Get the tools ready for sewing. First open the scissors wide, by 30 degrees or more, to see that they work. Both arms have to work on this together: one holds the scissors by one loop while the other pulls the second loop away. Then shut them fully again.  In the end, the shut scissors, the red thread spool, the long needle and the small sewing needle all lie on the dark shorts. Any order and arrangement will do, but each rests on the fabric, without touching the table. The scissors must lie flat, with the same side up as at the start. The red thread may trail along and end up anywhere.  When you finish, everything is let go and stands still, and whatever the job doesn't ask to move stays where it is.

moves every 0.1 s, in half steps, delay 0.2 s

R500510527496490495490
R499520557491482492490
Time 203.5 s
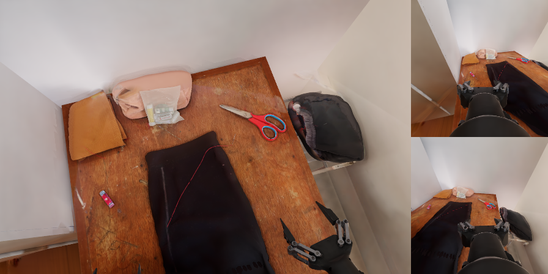C574 R548656258468554578592498539090e616585129 L450656230492556583600500509090e461583083

R505514570493482492493
R503516566493482492488
R502520568493480490490
R503518566493482492493
R503518564493480492489e537512606
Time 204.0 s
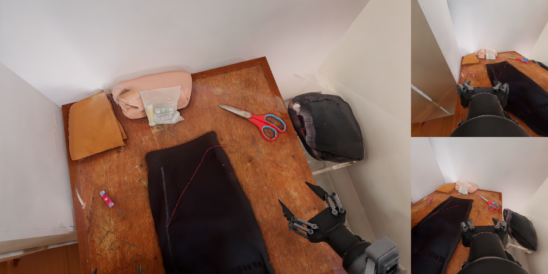C574 R548661272460563566584495555071e623592147 L450656230492556583600500509090e461583083

R502524566491478490490e538504618
R505520565493482490493
R503520564493482492489
R499524565491478490490
R505522565491482490493e515486610
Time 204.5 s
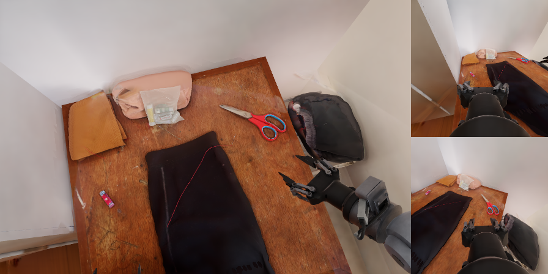C574 R547666287454571553572495569058e629594174 L450656230492556583600500509090e461583083

R505522565491482490489e509482610
R503526566491478490490
R505522565493482490493
R507522565493482490488
R505524563491482490490
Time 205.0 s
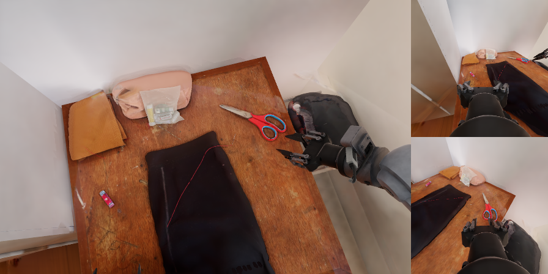C574 R548672303452579538557495582042e629592200 L450656230492556583600500509090e461583083

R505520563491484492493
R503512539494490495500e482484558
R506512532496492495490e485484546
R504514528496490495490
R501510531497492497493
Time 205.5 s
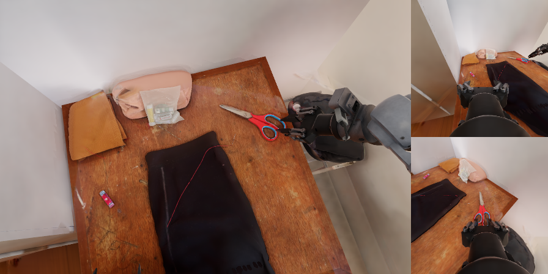C574 R548676315452584526545498589029e623590218 L450656230492556583600500509090e461583083

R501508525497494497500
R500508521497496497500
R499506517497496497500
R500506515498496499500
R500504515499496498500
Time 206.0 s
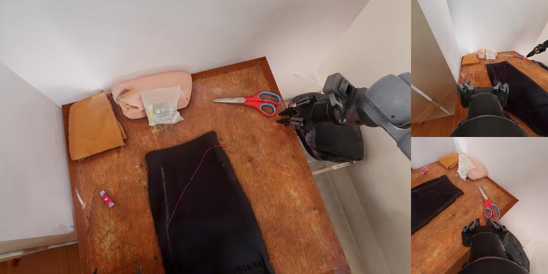C574 R548678320453586521540499592023e618588226 L450656230492556583600500509090e461583083

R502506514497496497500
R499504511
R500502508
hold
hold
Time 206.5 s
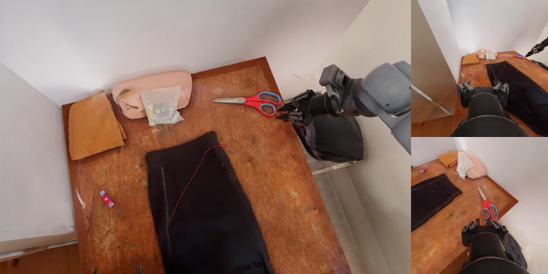C574 R549679323454587519538500592023e614587231 L450656230492556583600500509090e461583083

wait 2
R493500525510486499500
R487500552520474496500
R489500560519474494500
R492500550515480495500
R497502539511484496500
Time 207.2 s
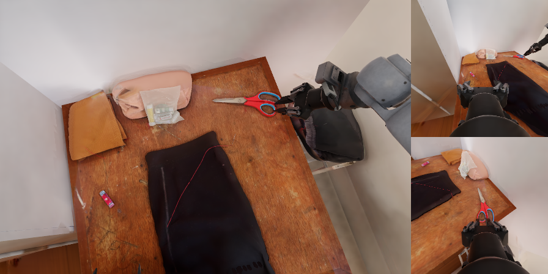C574 R546679331453585521523489597023e611587235 L450656230492556583600500509090e461583083

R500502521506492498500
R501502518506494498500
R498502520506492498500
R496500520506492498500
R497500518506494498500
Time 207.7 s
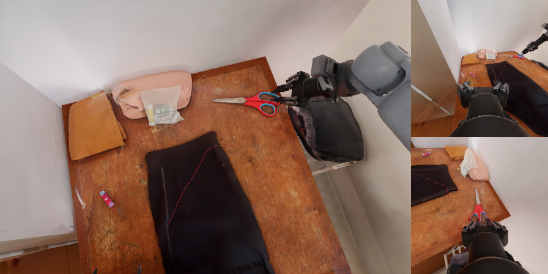C574 R545679338452585523513481597023e605585240 L450656230492556583600500509090e461583083

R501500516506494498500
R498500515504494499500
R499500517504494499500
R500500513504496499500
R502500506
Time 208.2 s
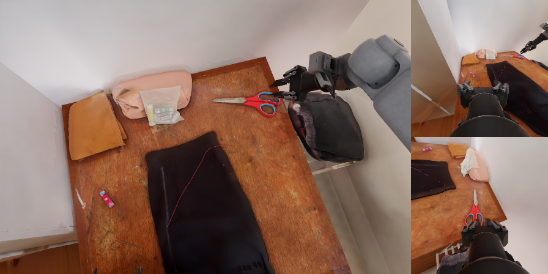C574 R544679342451584523506477597023e601584243 L450656230492556583600500509090e461583083

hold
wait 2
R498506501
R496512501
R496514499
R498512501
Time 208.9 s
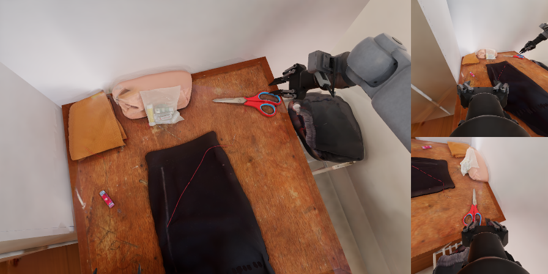C574 R544680343452584524506476597023e600584244 L450656230492556583600500509090e461583083

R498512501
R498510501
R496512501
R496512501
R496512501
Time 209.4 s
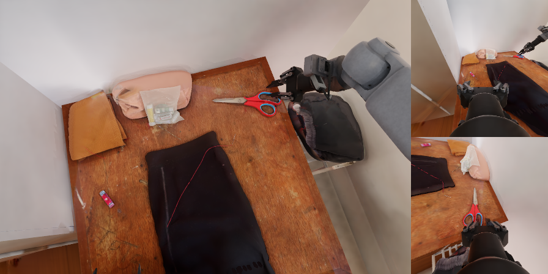C574 R543683343452584524506476597023e597585245 L450656230492556583600500509090e461583083

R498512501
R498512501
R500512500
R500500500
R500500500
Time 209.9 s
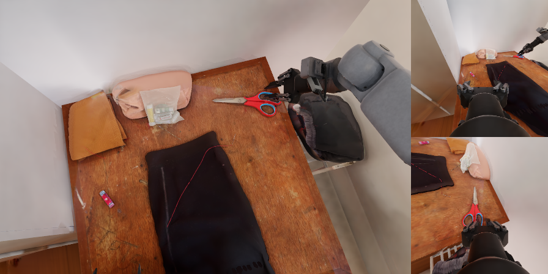C574 R542685344451584524506475597022e595585245 L450656230492556583600500509090e461583083

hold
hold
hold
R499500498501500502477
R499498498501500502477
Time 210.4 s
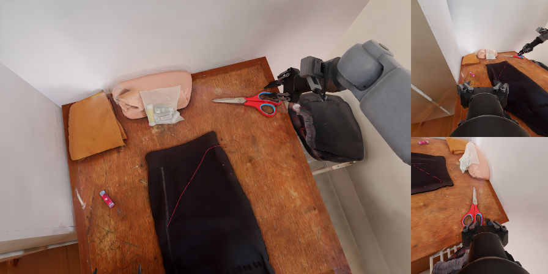C574 R542685344452584524506476597022e595585246 L450656230492556583600500509090e461583083

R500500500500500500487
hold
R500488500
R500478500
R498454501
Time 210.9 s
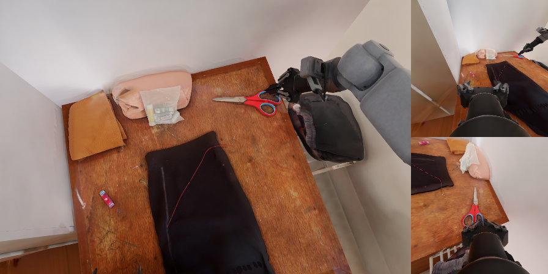C574 R542684344452584524506476597004e596584245 L450656230492556583600500509090e461583083

R496436499
R496454501
R494482500
R496498499
hold
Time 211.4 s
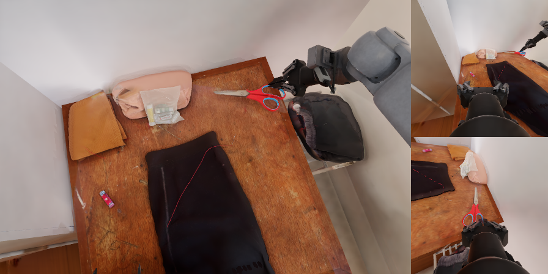C574 R542675344452584524506476597004e602583243 L450656230492556583600500509090e461583083

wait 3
R489498472501504502496 L511504503491502499495
R482498443500508500496 L525508507481504500495
R478504427500508500496 L530500516483506499500
R470500430501508502496 L532498517483506499494e461530529
R471500427501508502496 L531504513481506500494e456534534
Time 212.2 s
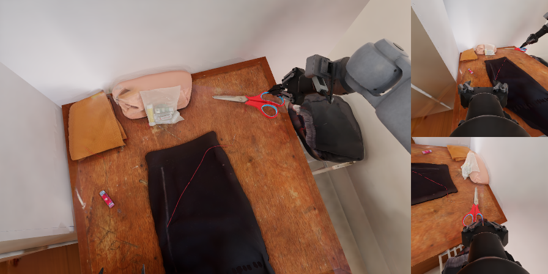C574 R540675335453584527511476596004e609585237 L453659230495564576600500507086e458587086

R475498430501506502496 L536500516483508499500
R475498430500508500496 L536502514483506499494
R476498430500510500496 L538502514481506500495
R474500428501508502496 L540508509480512502500e290496633
R478500429501508502496 L545508509484514503492e361498626
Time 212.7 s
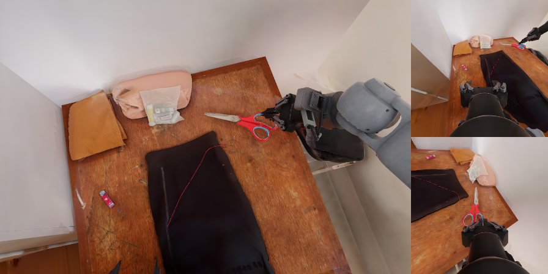C574 R535675318456584531521476595004e618589225 L461661232498577563600499504077e440593099

R478500427500508500496 L546506513488514502493
R476500430500508500496 L545510509490514501495
R474500428501508502496 L543510510496518501489e455496570
R478500427500510500496 L546512507502522499490e459488557
R478500429500510500496 L544512506504522499493
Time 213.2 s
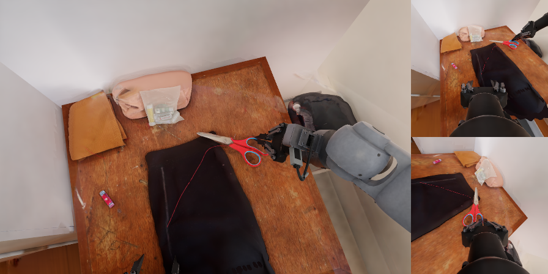C574 R530676302458584535529475593004e623591215 L473663233505584554600499492067e413593123

R475498430501508502496 L547516504504520499489
R476500428499508502496 L552516505504522499490e479498548
R480502427499508498496 L553516503502522499493e476496558
R485502429501506496496e522444550 L549516504504522501489
R477506424499506498496 L556516504504522499490
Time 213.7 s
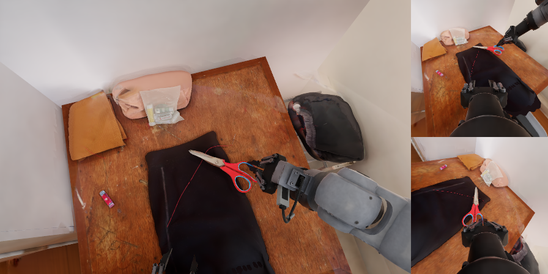C574 R525676285462583540539476589004e628589212 L485667234517582555596498473052e407592134

R478506427500506500496 L555518502502520499493
R478508427500506500496 L556516504504520499489e492502557
R478512427498508501496e490514495 L557518501504522499490e488498564
R478514429498508501496 L549516502504520501493
R486510454 L532510503502512499500
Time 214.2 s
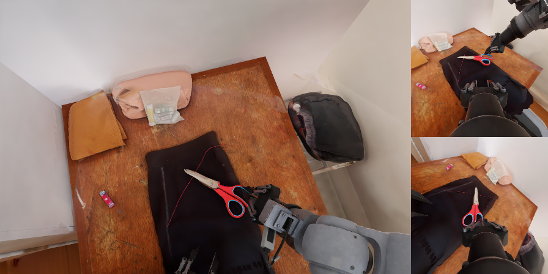C574 R520678268466584543546475585004e629585216 L500671235528580553589499455035e406594145

R488510460498504501496e492504509 L527508500502510499490e495496539
R493508469e490500516 L525508505502510499490e491494547
R488508466500502500496 L524508503502510499493
R490506474 L521506502502508499500
R492506473498502501496e490498516 L519506500500508500500
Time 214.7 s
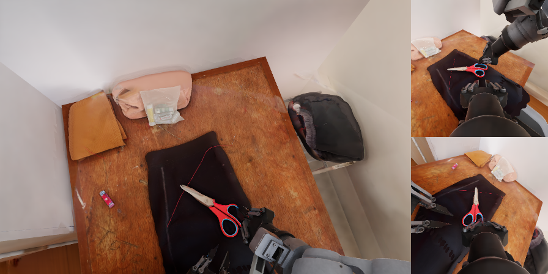C574 R517680259468583545550475583004e627587217 L507673236534578552584499446025e405593155

R496506480e491492526 L515504502500506500500e495492537
R496504487502502499496 L509502503502504501500e492488542
R496504487 L509504503502506501500
R494504479e491496517 L513506500
R497504482e492490528 L511502503502504499500
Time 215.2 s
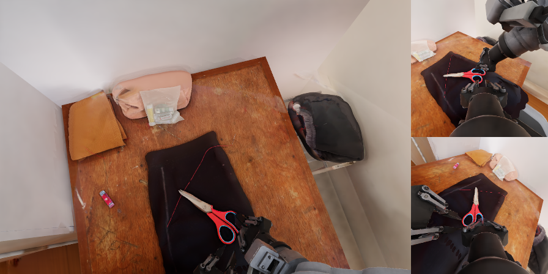C574 R516681255468583545552475582004e625587219 L511674236537578550581499442025e404593161

R496500495 L506500500e496492522
Le494490521
L497502503
hold
hold
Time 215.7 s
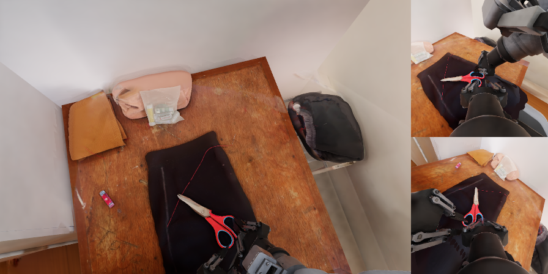C574 R515682253468584545552476582004e624587221 L513674236538578550580500440025e404592164

hold
hold
L497518503500498500500
L494538508500496500500
L500542508
L506536505
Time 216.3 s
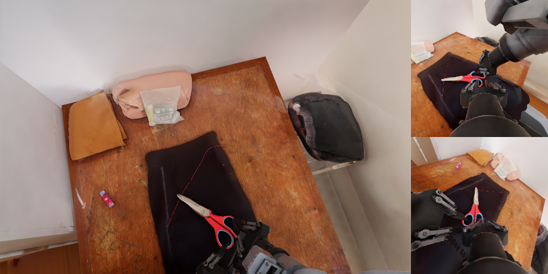C574 R515682253468584545552475582004e624587221 L512677237537577552581500442025e405592165

L505520503498500501476e505500524
L501510498498500501476e499492523
L499500504502500499486
L501498504502500499492
L491498492500516500492
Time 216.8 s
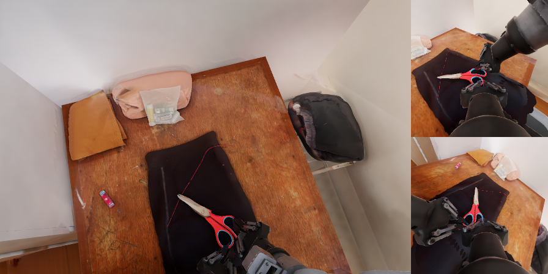C574 R515682253468584545552475582004e624587221 L512682238537578551582499442009e405592168

L480498481500532500492
L472498477500538500492
L473498479500538500492
L472498483500538500492
L470498484500538500492
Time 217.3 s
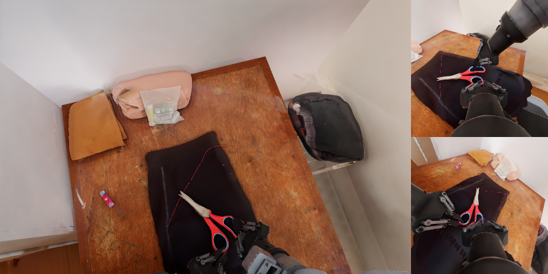C574 R515682253468584545552476582004e624587221 L507682234548578540564499423008e398583170

L483498491500522500492
L486496494500518500492
L483498493501524498492
L484498495501522498492
L491498497500512500492
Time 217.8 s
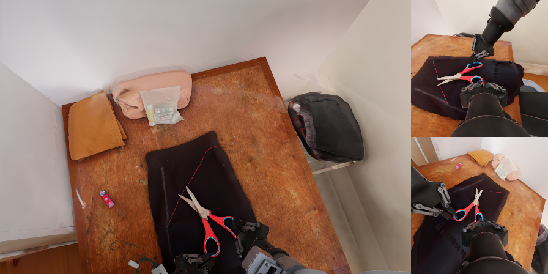C574 R515682252468584545552476582004e624587221 L501682231556578527543500410008e393574173

L493496498500510500492
L491498497500514500492
L489498497499516498492
L489498497499516498492
L489498497500516500492
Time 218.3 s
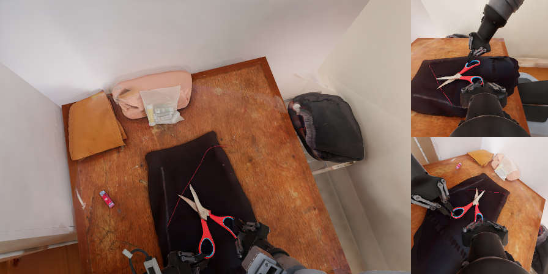C574 R515682252468584545552476582004e624587221 L498682230559578519531500405008e392570175

L495498497500508500492
hold
hold
hold
hold
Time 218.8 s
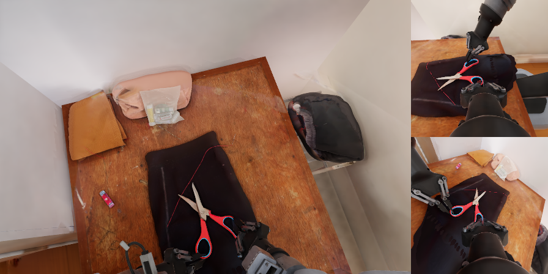C574 R515682253468584545552476582004e623586222 L496682230560578516526500403008e392570176

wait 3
L517498501499486498492
L530498503499470498492
L535500506500464500492
Re492486528 L536500508500462500492
Re490482535 L536500510500462500492
L533498513500464500492
L532498517500464500492
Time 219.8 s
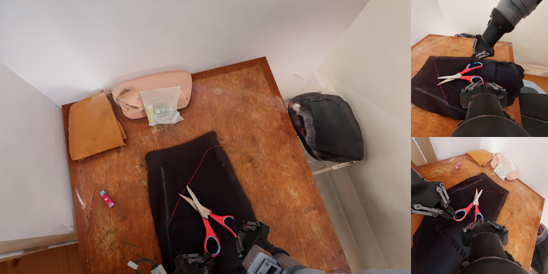C574 R515682253468583545552475582004e623585224 L504682232553578534555499417008e395577172

L531500518500464500492
Re489482533 L520500511500478500492
Re486480538 L514500512500486500492
R497496503 L512498519502484501492
L514500517501486502492
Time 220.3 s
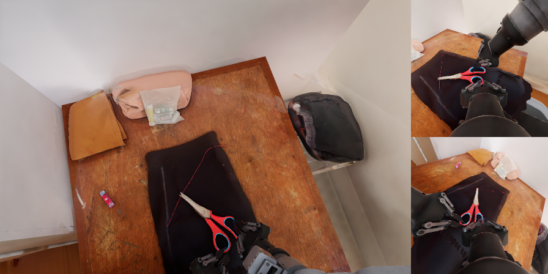C574 R515682253469584545552475582004e622583228 L510682236543578546574499433009e402588170

R499500496 L512500513500488500492
R499500496e488484529 L510500514500488500492
R497500497e487482531 L508500512502490499492e511508515
R498504499 L503504510e505500522
R497508497 L500510508
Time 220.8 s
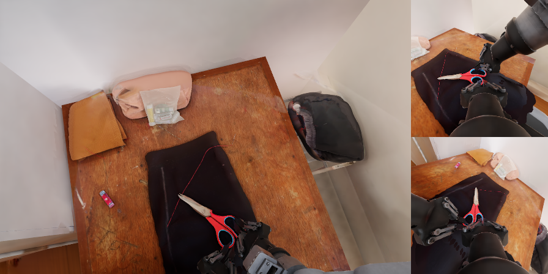C574 R516682253469584545552475582004e621581231 L513682238537578550581499442008e406592170

R496508495 L500508506501502502514
R496506495 L501504504501502502511
R498504492498502501514e487488525 L501502504500500500509
R508506498499502498510e487484527 L497502503
R504504501499500498507 L497502503e499496511
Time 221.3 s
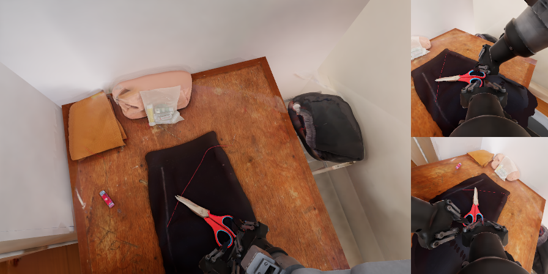C574 R515683252468583545553476582005e619581232 L514683238537578551581499442018e406592172

R506502506 L495504504e499496511
R506502505 L495502506
R505500503
hold
hold
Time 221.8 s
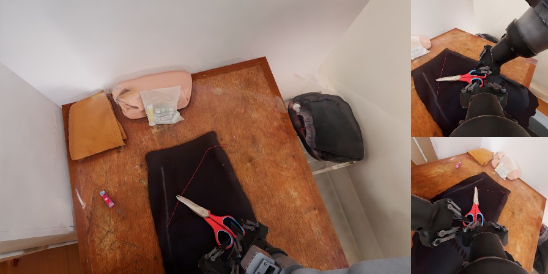C574 R515683252469584545552476582013e618580235 L513683239537578551581499442018e406592173

hold
hold
hold
R506468494 L484466490500498500500
R513436488 L467432481498494501500
R505450509497514505500 L451448496496480499500
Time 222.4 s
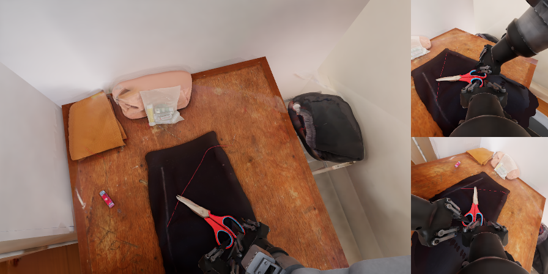C574 R516681252470584545552475582013e619579235 L512682238536578551582500443018e405591172

R497480532494524506500 L443476518495470497500
R497496526497516503500 L462498512496480499500
R499500532499516502500 L459500515496480499500
R499506538495524504500e483504514 L443502518493470498500
R498502536497518503500e486498515 L455500516496478499500
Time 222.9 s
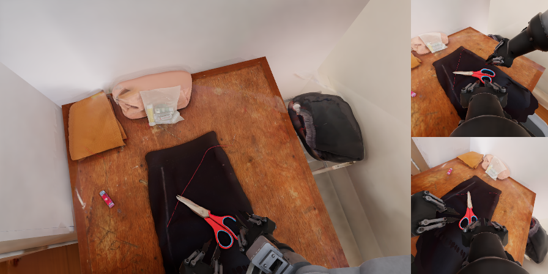C574 R517675256473585546564480574013e620577235 L500675240527580553591497459018e401587167

R499500538499516502500 L459500515496480499505
R501504544495524504500 L441502518494470500505
R498500536497518503500 L453500517496478501500
R498502534497518503500 L454502514496478499500
R500506540495524504500 L440504516491470499500
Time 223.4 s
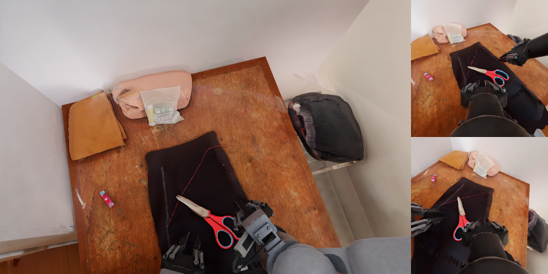C574 R517676266479586547577484562013e617578237 L487675244515583554598496481023e400587164

R498502536497516503500 L451502517496478501500
R500504535497516503500 L454500520496478501500
R500504542495524504500 L440506516492472500500
R498500536497518503500 L454500520498480499500
R498502534497518503500 L453500517496478499505
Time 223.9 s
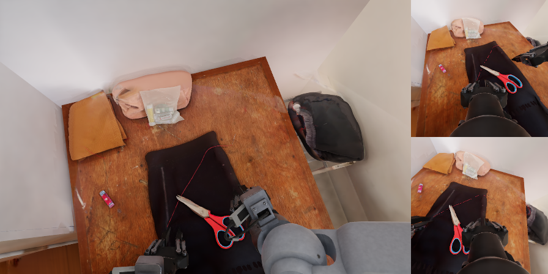C574 R517677275486588546588490547013e614580238 L474676248502586551600495504023e400587163

R500506542495524504500 L440504516492470500505
R498502536497518503500 L454500520498478501500e508510491
R503502537496518501504e484518496 L454500520498478499500e508512491
R501504544495524504500e478522496 L442506516491470499500
R498504534497518503500 L453500518496478501500
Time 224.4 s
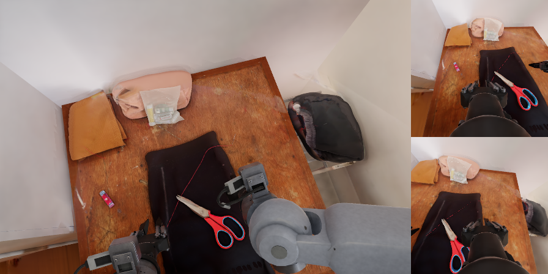C574 R517677283491589545594493532014e610583239 L462677252493588546597495524027e400588163

R502504533496518501500 L454498520498478501500
R500506540495524504500 L439502521494470500500
R500500535497518503500 L450500522496478501500
R502500533497516503500 L456498522498480501506
R500502534497518503500 L454502514496478499506
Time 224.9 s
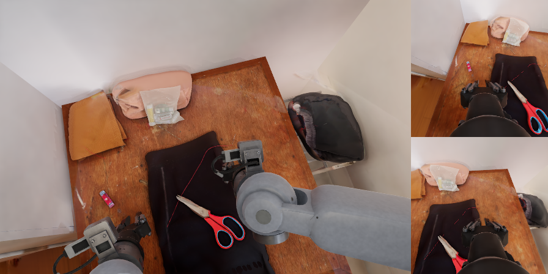C574 R517678292496591542599497515017e605586239 L449677257483590539589497546027e402589164

R501502537497518503500 L450498522496478499500
R501502523498510501500 L471498513498486501500
R502500520498510501500 L476498511498488501500
R499500517499510502500 L478500509498488499500
R500498521499510502500 L475498514500488500500
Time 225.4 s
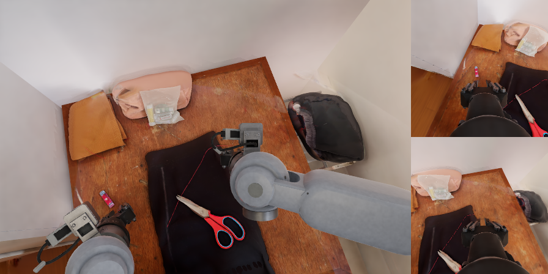C574 R517679297500592539600499503017e601587241 L441678259478592532581499559032e403590166

R500500515498508501500 L480500508498492501500
R498500515500506500500 L485500505498492501500
R500500513498506501500 L481498508500492500500
R500500513498506501500 L485500507500494500500
R500500515501506502500 L483498507498494501500e494490514
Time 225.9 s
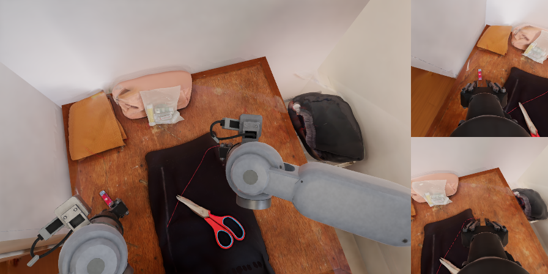C574 R517679300502592538600500497017e599588241 L436678261476592529576499565032e403590168

R499500509 L489498505498494501500e492488515
L491498505
L496502499
hold
hold
